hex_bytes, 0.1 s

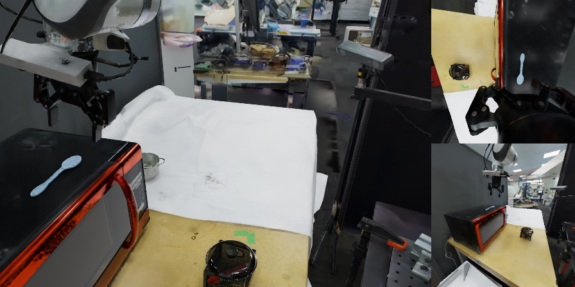R -268 272 554, -21 98 4, -95 -21 25, 88. Camera 676, 0 47 88, 100 0 0

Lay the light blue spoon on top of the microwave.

800800800800800800001
